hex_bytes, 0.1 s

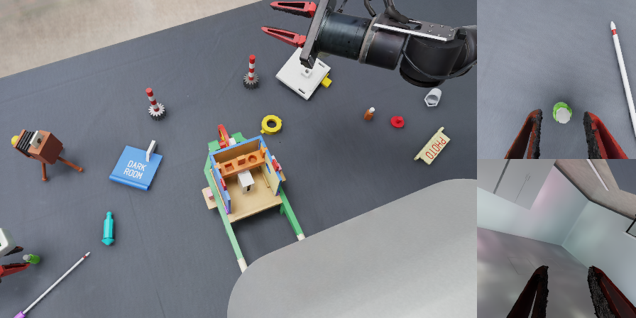R 56 388 413, -88 16 45, -32 50 -80, 28. L -458 731 96, 40 87 30, 60 0 -80, 31. Camera 783, 0 91 41, 100 0 0

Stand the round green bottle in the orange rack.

800800800800800800B36805807807800800800B0D
